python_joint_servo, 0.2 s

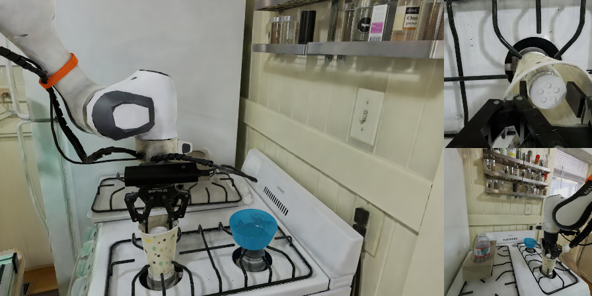R joints 14 -8 -9 -153 -12 143 -62, 402 19 113, -3 -12 -99, -97 24 0, 47. Camera 261 -538 511, 44 84 -32, 89 -45 4
arm.servo_j([0.250, -0.131, -0.165, -2.679, -0.209, 2.500, -1.087])
arm.gripper.move(0.047)

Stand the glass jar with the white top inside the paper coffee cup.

arm.servo_j([0.251, -0.143, -0.166, -2.683, -0.205, 2.495, -1.091])
